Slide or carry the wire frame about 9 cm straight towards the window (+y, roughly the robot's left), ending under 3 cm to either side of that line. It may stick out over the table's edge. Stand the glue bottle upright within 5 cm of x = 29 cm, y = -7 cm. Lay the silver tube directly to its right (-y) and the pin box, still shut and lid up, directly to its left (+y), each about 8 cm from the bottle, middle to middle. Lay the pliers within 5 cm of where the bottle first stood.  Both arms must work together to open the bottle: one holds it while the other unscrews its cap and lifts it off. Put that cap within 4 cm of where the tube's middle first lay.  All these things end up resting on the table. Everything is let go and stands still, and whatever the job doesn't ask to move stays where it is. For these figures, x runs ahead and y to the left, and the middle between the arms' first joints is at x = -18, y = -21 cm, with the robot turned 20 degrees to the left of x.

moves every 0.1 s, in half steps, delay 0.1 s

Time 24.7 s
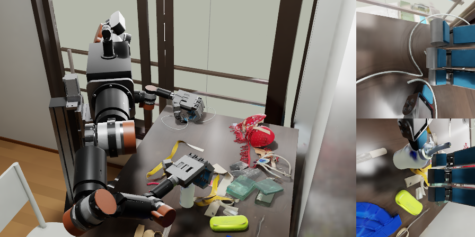C534 R514782557513598511404515477014e445720463 L518823723504598520599493515000e401787737

L501496504e494512550
L501492508
L500492510
L500492510
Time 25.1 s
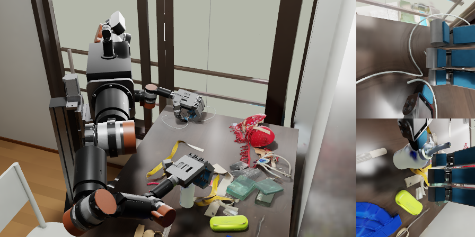C534 R514782557513598511404515477014e445720463 L518822724504598520599493515000e400788743

L501496504e499504520
Le497504518
hold
hold
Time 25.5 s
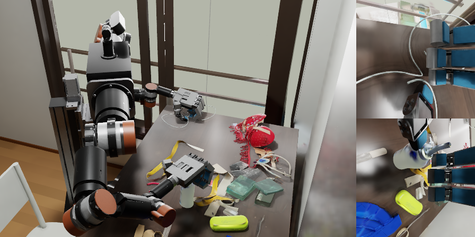C534 R514782557513598511404515477014e445720463 L518821725504598520599493515000e400789745

hold
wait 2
R513498518502498500500 L499500518500504500514
R525496534504496499500 L500500538500508500506
R542490557505494497500 L505500561502510498500
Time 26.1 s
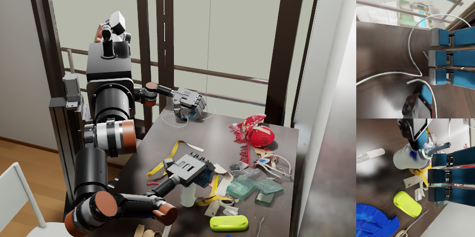C534 R516782560512598512404515476014e446725464 L518821728504598519599493513006e401790749

R553488575505494497500 L505502576502514498500
R559482588507492495500 L504506565502512500505
R560484596509492497500 L504510551502508500500
R547482600509492495500 L500506528500506500510
